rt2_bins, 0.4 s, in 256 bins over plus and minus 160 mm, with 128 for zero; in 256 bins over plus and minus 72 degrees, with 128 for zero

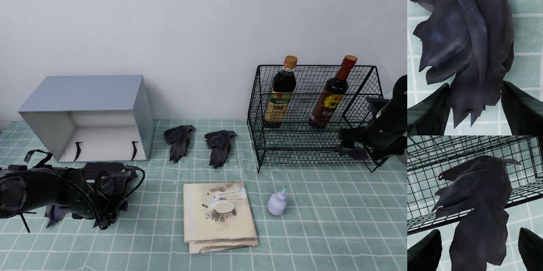R 369 -365 135, 17 -10 -98, -26 -96 6, 69. L 268 274 35, 22 1 -98, -3 -100 -2, 46. Camera 26 38 561, 69 -2 -72, -2 -100 1

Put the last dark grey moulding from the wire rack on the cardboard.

0 128 128 128 128 128 128 115 128 128 125 128 129 128 92
